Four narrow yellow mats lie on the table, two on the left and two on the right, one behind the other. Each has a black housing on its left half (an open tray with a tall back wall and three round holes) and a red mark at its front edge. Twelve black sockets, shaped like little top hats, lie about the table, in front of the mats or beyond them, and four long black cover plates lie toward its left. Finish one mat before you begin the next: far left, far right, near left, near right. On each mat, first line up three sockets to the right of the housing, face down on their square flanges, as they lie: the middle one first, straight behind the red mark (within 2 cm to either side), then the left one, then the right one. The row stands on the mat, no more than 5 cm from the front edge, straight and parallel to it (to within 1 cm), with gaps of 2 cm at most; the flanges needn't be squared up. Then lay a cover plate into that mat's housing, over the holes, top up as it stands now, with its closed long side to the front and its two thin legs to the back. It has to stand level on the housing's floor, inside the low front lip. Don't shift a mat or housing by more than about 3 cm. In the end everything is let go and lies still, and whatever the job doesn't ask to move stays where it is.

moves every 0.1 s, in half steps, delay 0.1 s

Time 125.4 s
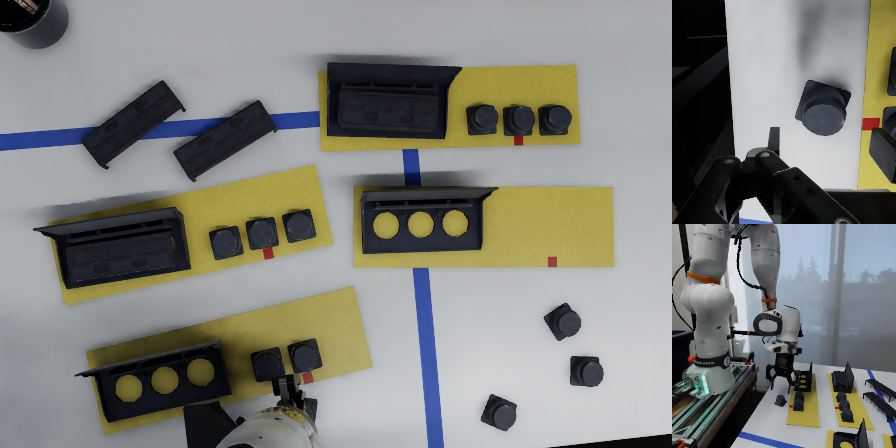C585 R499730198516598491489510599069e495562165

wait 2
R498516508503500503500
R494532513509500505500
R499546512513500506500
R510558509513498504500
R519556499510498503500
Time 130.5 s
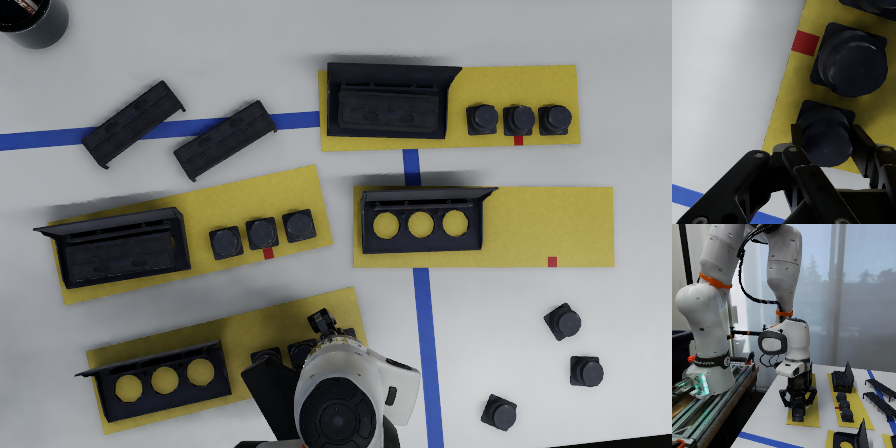C585 R514739222510599505453500589039e505572190

R496492499
R496492499
R496492499
R496494499
R499496496
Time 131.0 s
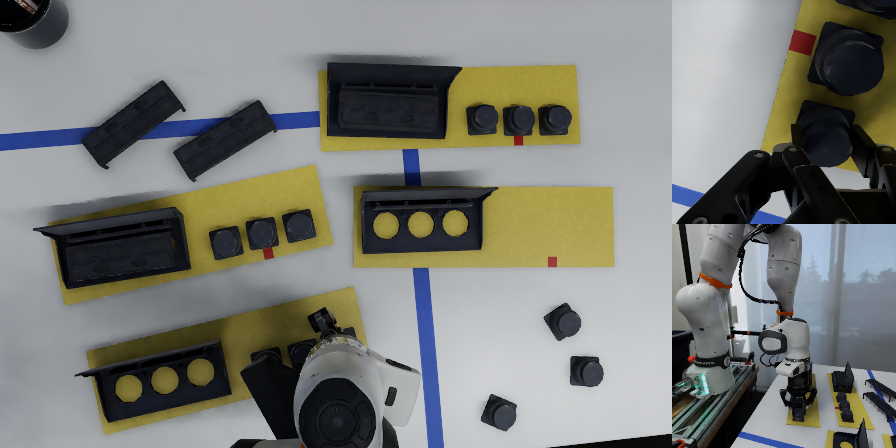C585 R513739223510599506454499589039e505572189

R500498494
R500498492
R500500494
R501500496
hold
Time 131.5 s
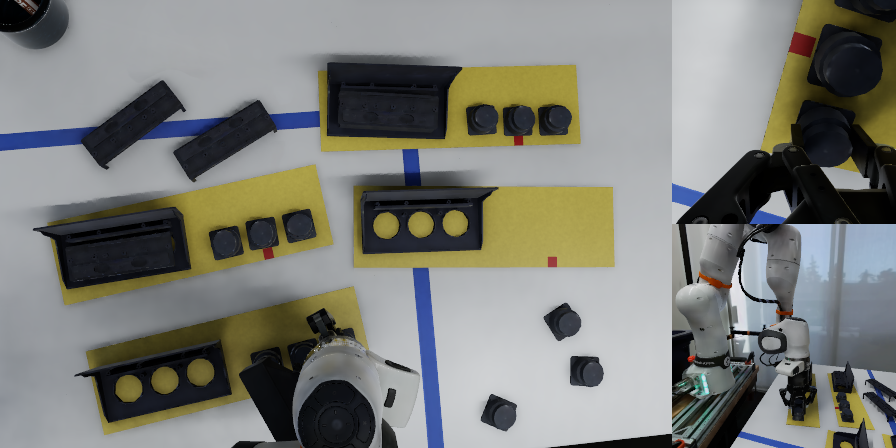C585 R513738222509599506454499589039e505572189

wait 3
R500504500
R501508498
R501508498498500499530
R501508498498500499530
R500508500500500500530
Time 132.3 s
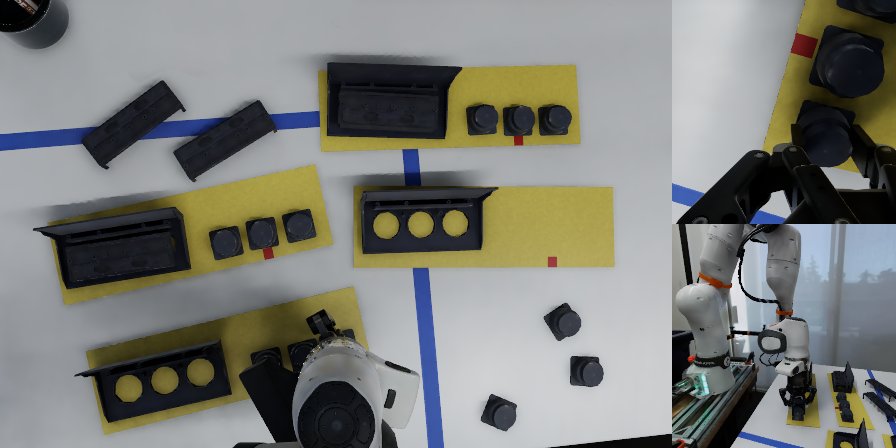C585 R513738222510599506454499589046e505572189

R500508500500500500523
R500508500500500500514
R500508500
R500508500
R500506500
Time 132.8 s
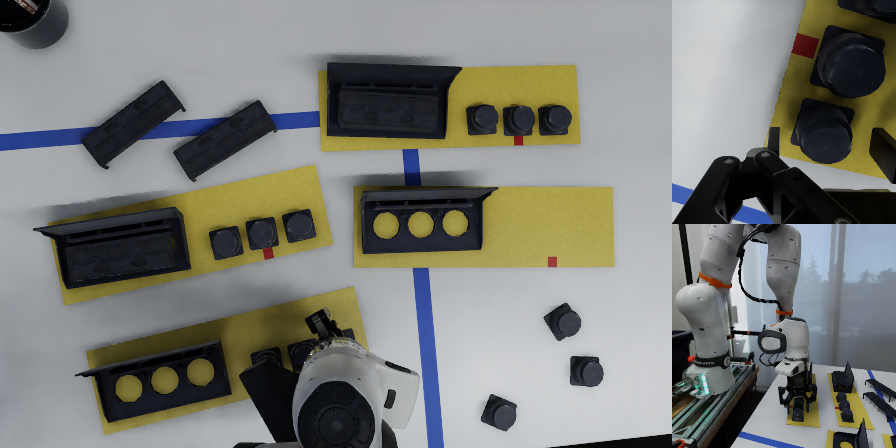C585 R513739222510599505454500589069e505572189

R499506502
R499504504
R498502506
R498500506
R498500506
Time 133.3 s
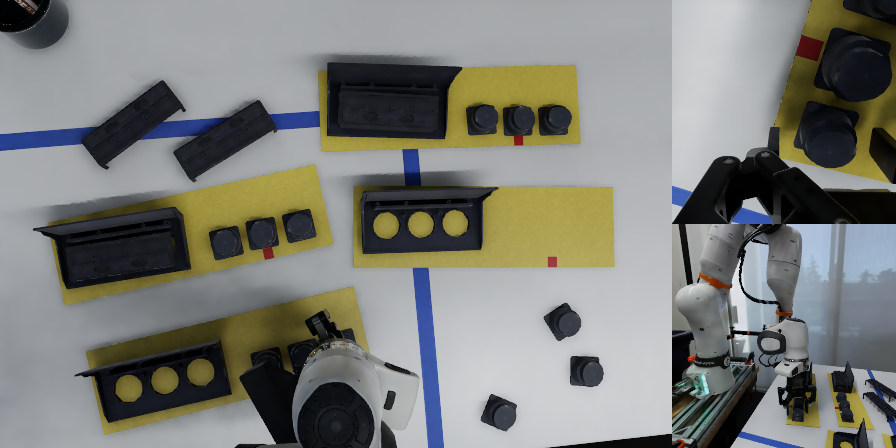C585 R513739221510599505453500589069e505572189

R498480506
R497460503
R485418517498500501514
R471380523496498501514
R432372551493496504512
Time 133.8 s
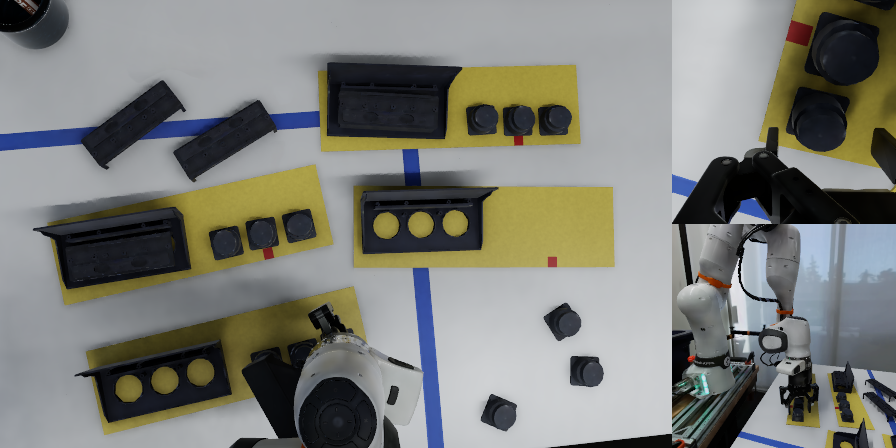C585 R515734226512599506454500589081e504569184

R393380570490494507500e495438372
R364412591487494509500e479474428
R357444609486494506500
R369472619487494503500
R379490628486496498500
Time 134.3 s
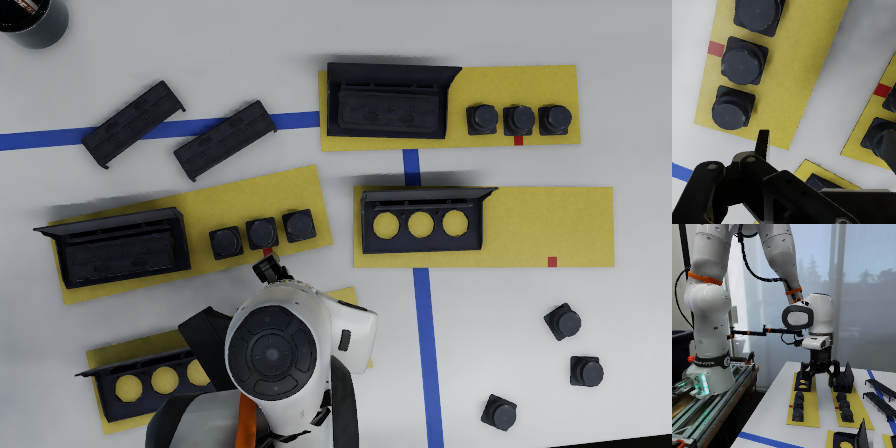C585 R494717243507600503448501586084e498564171

R378502632487496496500
R377508636487494496500
R374510637487494496500
R372510638484494498500
R369514640484494498500
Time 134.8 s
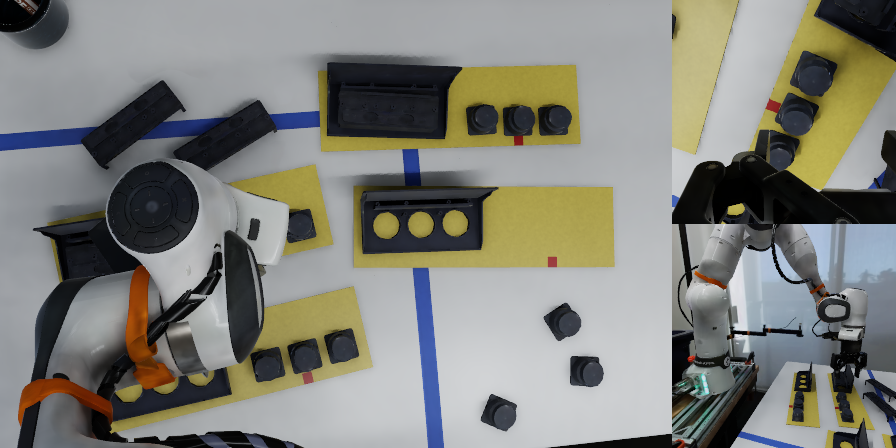C585 R474715265508600499445506583084e488573179

R365516641485494500500
R363528640485496500500
R361538640485496500500
R374558624488496499500
R386574611492498500500
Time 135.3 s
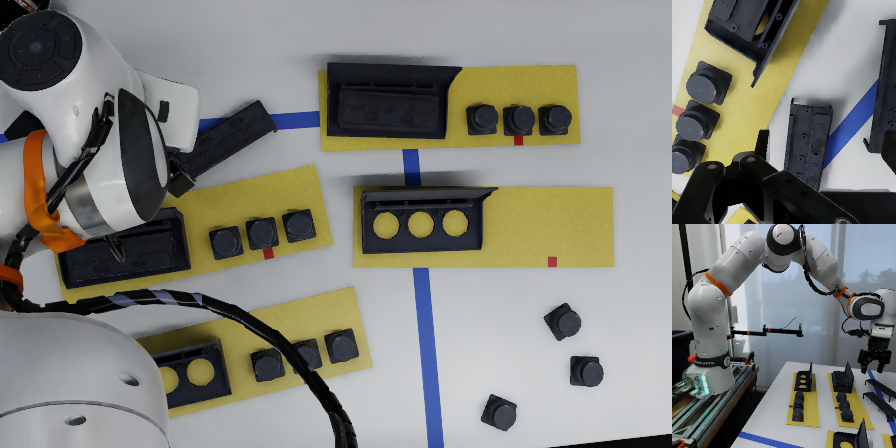C585 R452718291509599491441512580084e479596195

R408576584
R429570555
R449546527
R462522510
R466502501
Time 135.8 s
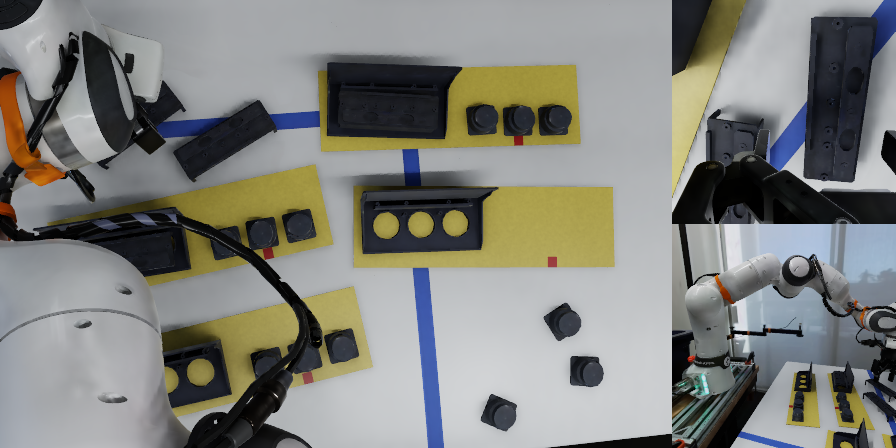C585 R444731303510599491440513579084e478617205

R470490496
R473488492495502503500
R476488489495502503500
R480494490
R488498492
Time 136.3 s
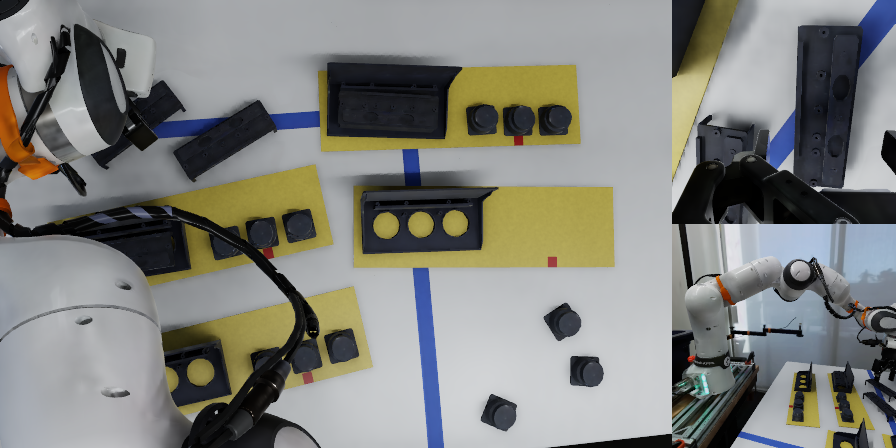C585 R441730303509599490440513579084e478620205

R495502495
R499504498
hold
hold
hold
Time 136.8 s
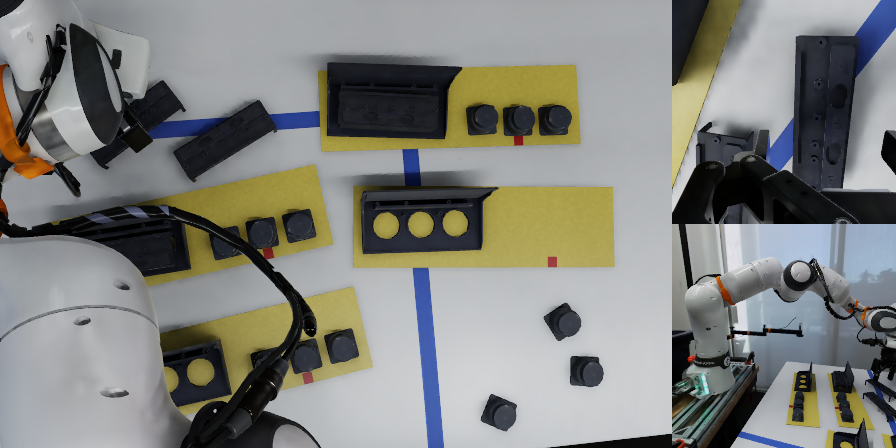C585 R440731302508599489440514579084e477621206

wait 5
R502498501
R502498499
R502498499
hold
R499512504
R496524507
R496536507
R496544507
R501542504
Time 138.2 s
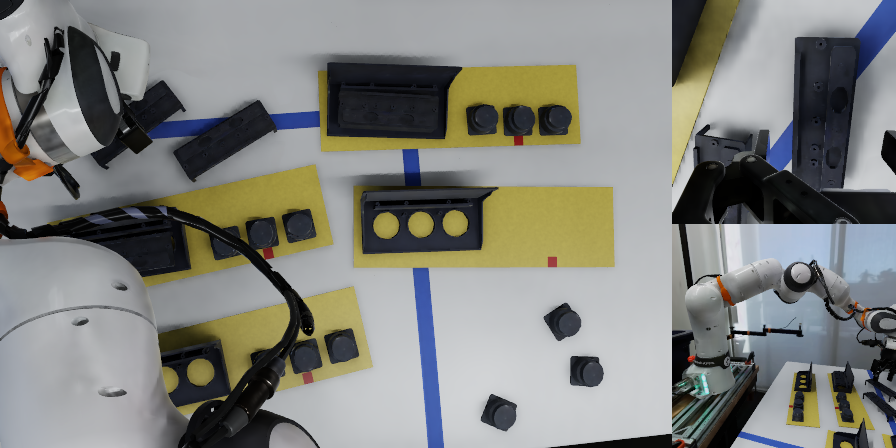C585 R440733302509599489440514579084e477622206

R503536503
R502524507
R499516510
R499512512
R497512512
